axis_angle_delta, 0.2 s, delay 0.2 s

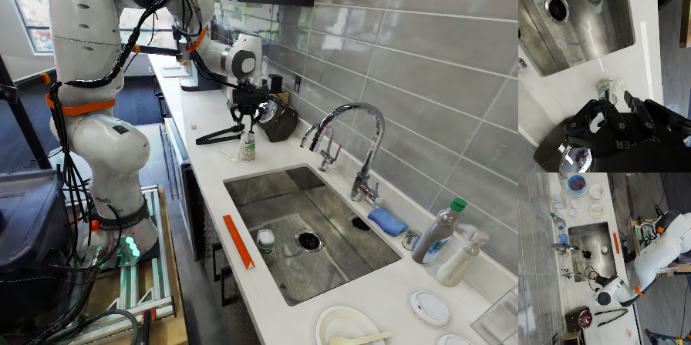R 460 321 348, 0 1 -100, -95 30 1, 41. Camera 123 -592 803, 34 75 -57, 93 -37 6

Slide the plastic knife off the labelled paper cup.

position: 0.2 -0.2 -1.7; rotation: -0.69 -0.43 0.58 0.7; gripper: 4.0
